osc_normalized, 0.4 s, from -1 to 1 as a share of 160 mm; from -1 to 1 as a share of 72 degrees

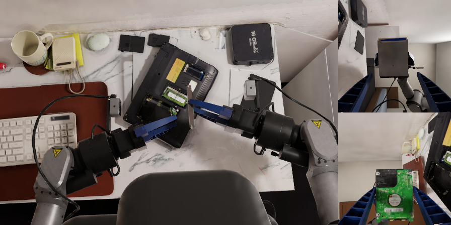R 320 -79 186, 38 92 -4, 0 -4 -100, 74. L 282 -22 189, 33 -94 1, 0 1 100, 88. Camera 117 -7 1188, 19 -1 -98, -5 -100 0

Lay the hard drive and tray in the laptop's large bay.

[0.003, 0.003, 0.008, 0.007, 0.001, -0.011, -0.14, -0.003, 0.000, -0.001, 0.001, -0.001, 0.000, -0.71]
